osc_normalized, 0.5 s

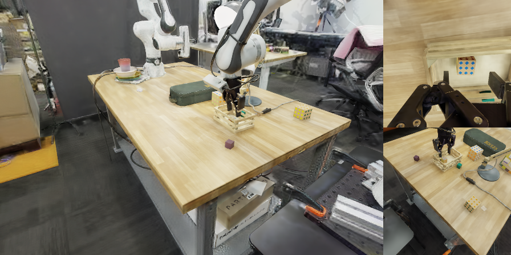R 597 -67 66, -4 -14 -99, 98 -20 -1, 62. Camera 16 563 460, 72 -50 -49, -58 -82 -1

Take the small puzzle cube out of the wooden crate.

[-0.005, -0.002, -0.187, 0.000, 0.000, 0.000, -0.41]
